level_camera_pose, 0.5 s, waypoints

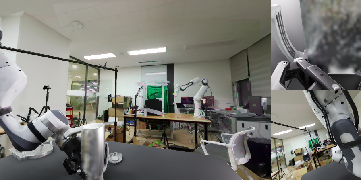R -168 296 471, 80 50 -34, -39 0 -92, 81. Camera 366, 0 -9 100, 100 -1 0
R458574368580550466461500408081

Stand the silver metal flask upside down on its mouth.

R458579368579550466461500408042
